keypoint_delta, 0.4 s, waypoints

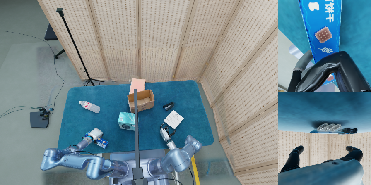R 243 1303 477, 58 31 75, -79 0 61, 99, tips 10 72 136, 5 156 140, -8 83 87, -26 81 81, -40 82 67. L -363 1341 382, 11 93 -34, 51 24 82, 43, tips 16 96 113, 33 130 135, 33 87 88, 41 86 64, 54 83 52. Camera 1383, -1 84 54, 100 1 0

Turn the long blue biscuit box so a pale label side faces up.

R500500500504500497497500503t500501500i500500500 L524521551449467400479449450t500500500i500500500
